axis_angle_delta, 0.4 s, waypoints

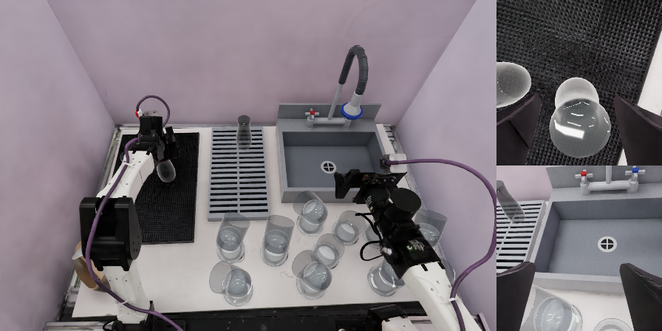R 345 -246 273, 98 13 -13, 11 -98 -15, 85. L 520 330 128, 68 22 -70, 31 -95 1, 72. Camera -85 46 934, 57 -1 -82, 0 -100 1

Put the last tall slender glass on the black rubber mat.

right position: 0.0 0.0 0.0; rotation: 0.23 -0.97 0.06 0.1
left position: 0.2 -1.4 9.1; rotation: 0.02 -0.82 -0.57 3.8; gripper: 7.2
